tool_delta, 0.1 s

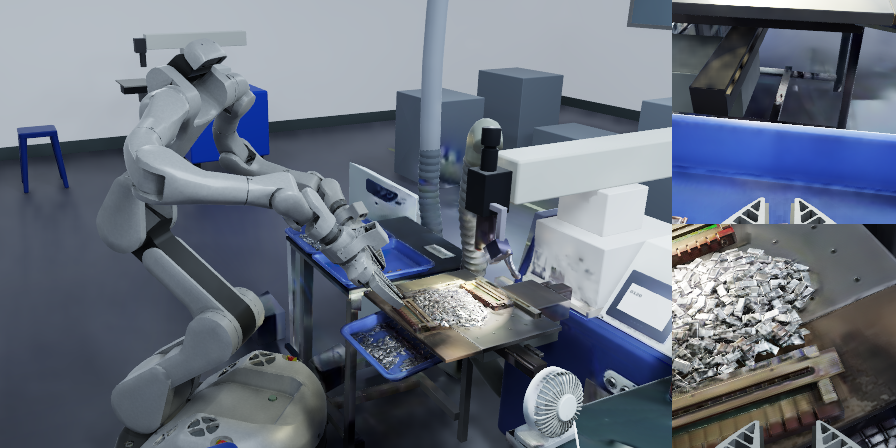R 147 731 1471, 65 75 16, 7 14 -99, 24. L 137 850 1943, 49 50 -71, -82 1 -57, 11. Camera 811, 0 34 94, 100 0 0

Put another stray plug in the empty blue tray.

R500500500500500500501 L496501500499500500496
